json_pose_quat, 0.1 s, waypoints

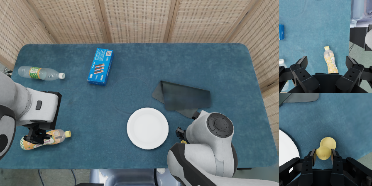R 304 -236 73, -4 1 -100, -52 -85 1, 32. L 327 253 300, -1 1 -100, -100 0 1, 85. Camera 230 -31 847, 35 1 -94, 3 -100 0
{"right": {"position": [0.304, -0.236, 0.073], "rotation": [0.001, -0.963, 0.271, 0.020], "gripper": 0.032}, "left": {"position": [0.327, 0.253, 0.300], "rotation": [0.000, 0.705, -0.709, -0.009], "gripper": 0.085}}

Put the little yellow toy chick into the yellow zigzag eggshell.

{"right": {"position": [0.306, -0.247, 0.077], "rotation": [0.002, -0.967, 0.254, 0.004], "gripper": 0.000}}
